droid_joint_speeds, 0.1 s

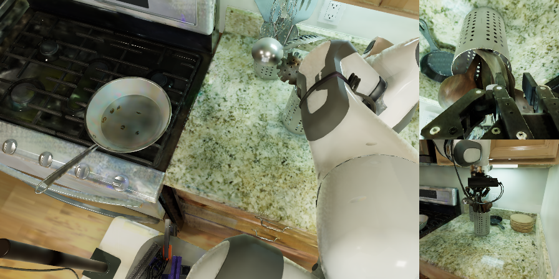R joints 53 -16 -67 -133 7 140 -60, 549 -96 275, 31 25 -92, -64 77 0, 27. Camera 43 -2 964, 39 16 -91, 39 -92 0

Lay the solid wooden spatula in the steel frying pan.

[-0.04, -0.02, 0.03, 0.00, -0.01, 0.01, 0.05, 1.00]
